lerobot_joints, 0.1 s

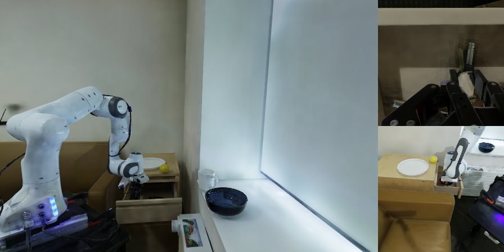R joints 13 63 0 -111 5 176 53, 520 122 41, 2 3 -100, 72 69 3, 28. Camera -205 -846 709, 79 60 -13, 60 -80 1
{"j1.pos": 13.0, "j2.pos": 63.0, "j3.pos": -0.1, "j4.pos": -111.4, "j5.pos": 4.6, "j6.pos": 176.1, "j7.pos": 53.1, "grip.pos": 31}

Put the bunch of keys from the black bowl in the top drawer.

{"j1.pos": 13.1, "j2.pos": 62.8, "j3.pos": -0.2, "j4.pos": -111.9, "j5.pos": 4.6, "j6.pos": 177.2, "j7.pos": 53.1, "grip.pos": 52}
